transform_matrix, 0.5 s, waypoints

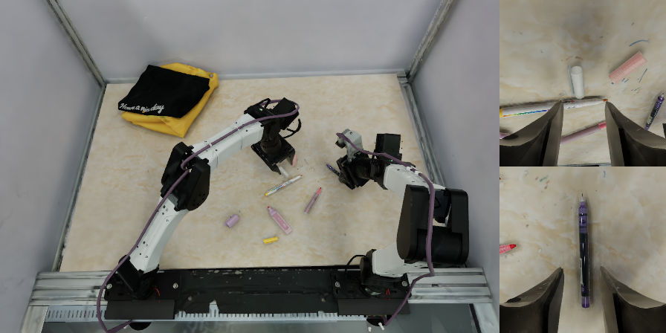R 315 -279 38, 52 45 -73, 65 -76 -1, 34. L 351 -90 45, 14 -16 -98, 58 -79 21, 38. Camera -162 -26 962, 49 4 -87, 0 -100 -4
right matrix: 0.560 0.649 0.516 0.315 0.470 -0.761 0.447 -0.279 0.682 -0.008 -0.731 0.038; gripper: 0.034
left matrix: 0.803 0.579 0.142 0.351 0.595 -0.788 -0.157 -0.090 0.021 0.210 -0.977 0.045; gripper: 0.038

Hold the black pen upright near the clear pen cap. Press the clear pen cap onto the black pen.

right matrix: 0.530 0.663 0.529 0.321 0.469 -0.748 0.469 -0.278 0.707 -0.001 -0.707 0.043; gripper: 0.033
left matrix: 0.796 0.593 0.125 0.349 0.606 -0.780 -0.155 -0.091 0.005 0.199 -0.980 0.042
